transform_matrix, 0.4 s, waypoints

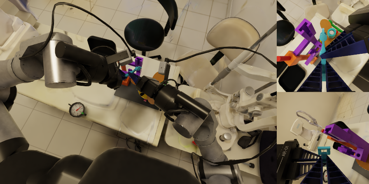R 400 108 277, 46 86 -22, 40 -42 -81, 10. L 388 129 262, 41 -41 -81, -79 -61 -9, 10. Camera 163 0 786, 32 10 -94, 31 -95 0
right matrix: 0.792 0.402 0.461 0.400 -0.286 -0.423 0.860 0.108 0.540 -0.812 -0.220 0.277; gripper: 0.010
left matrix: 0.460 -0.787 0.410 0.388 -0.676 -0.610 -0.413 0.129 0.576 -0.088 -0.813 0.262; gripper: 0.010

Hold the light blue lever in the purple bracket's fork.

right matrix: 0.792 0.402 0.460 0.399 -0.285 -0.422 0.860 0.109 0.540 -0.813 -0.220 0.277; gripper: 0.000
left matrix: 0.460 -0.787 0.410 0.388 -0.676 -0.610 -0.413 0.129 0.576 -0.088 -0.813 0.261; gripper: 0.021
